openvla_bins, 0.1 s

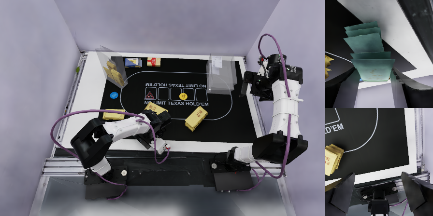R 406 -54 815, 7 9 99, 97 22 -8, 86. L -110 130 915, -20 39 90, -62 66 -42, 51. Camera 933, 2 -48 -88

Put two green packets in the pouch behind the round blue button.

128 128 128 128 128 128 255 130 110 118 132 138 102 103
